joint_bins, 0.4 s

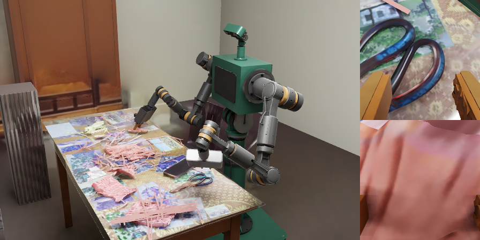R joints 122 -97 59 100 -19 -115 -114, 472 -365 27, 44 -27 -85, -67 -73 -11, 47. L joints -114 -63 97 -107 -90 121 70, 351 378 100, -35 -63 -70, -87 49 0, 27. Camera 942 1679 832, -32 -88 -34, -94 34 0

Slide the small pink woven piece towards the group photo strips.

125 124 121 131 124 125 130 160 128 128 128 128 128 128 128 95
